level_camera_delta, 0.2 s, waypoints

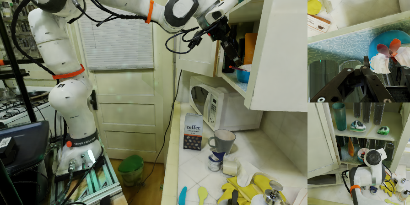R 313 76 582, 60 80 -6, 35 -19 92, 37. Camera 529, -1 37 93, 100 4 0

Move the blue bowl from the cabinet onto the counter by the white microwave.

R518494493500499498499
